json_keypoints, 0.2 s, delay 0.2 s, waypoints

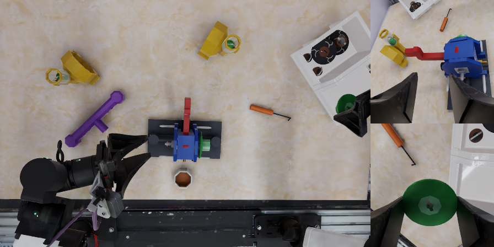R 365 -380 153, 23 48 -85, 57 -77 -28, 69. L 280 98 206, 18 -97 -15, -91 -10 -41, 45. Camera 401 23 783, -11 -3 -99, 0 -100 3
{"right": {"points": [337.2, -437.9, 254.6, 339.9, -345.8, 165.6, 390.8, -415.0, 140.5]}, "left": {"points": [258.8, 214.3, 223.5, 250.8, 94.2, 192.5, 309.6, 101.0, 218.8]}}

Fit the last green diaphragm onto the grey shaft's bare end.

{"right": {"points": [301.7, -396.8, 295.0, 320.4, -307.9, 212.7, 342.4, -346.0, 191.2]}, "left": {"points": [271.0, 187.5, 233.1, 255.9, 65.8, 212.8, 318.5, 72.6, 230.6]}}
